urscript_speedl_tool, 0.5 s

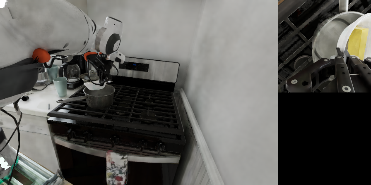R -189 295 723, -25 95 19, -68 -31 67, 7. Camera 525, 4 42 91, 100 -9 0

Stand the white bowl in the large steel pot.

speedl(in_tool([0.000, -0.011, 0.092, 0.21, 0.00, 0.00]), a=5)
rq_move(255)
